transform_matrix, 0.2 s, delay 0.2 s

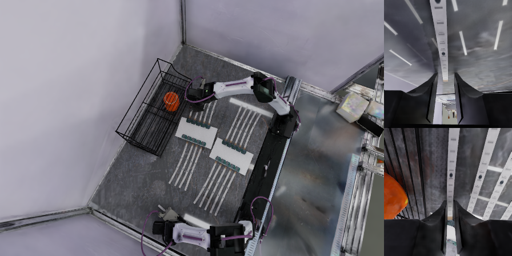R 494 -148 25, 33 -14 -93, -94 -13 -32, 8. L 241 458 14, -19 4 -98, -28 -96 1, 25. Camera 305 291 1142, 12 -28 -95, -91 -42 1
right matrix: 0.081 -0.939 0.333 0.494 -0.981 -0.134 -0.140 -0.148 0.176 -0.316 -0.932 0.025; gripper: 0.008
left matrix: 0.941 -0.283 -0.186 0.241 -0.280 -0.959 0.042 0.458 -0.190 0.012 -0.982 0.014; gripper: 0.025

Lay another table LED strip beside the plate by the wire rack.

right matrix: 0.090 -0.935 0.342 0.491 -0.981 -0.142 -0.132 -0.147 0.173 -0.323 -0.930 0.025; gripper: 0.000
left matrix: 0.939 -0.293 -0.181 0.243 -0.291 -0.956 0.041 0.458 -0.185 0.014 -0.983 0.013; gripper: 0.026
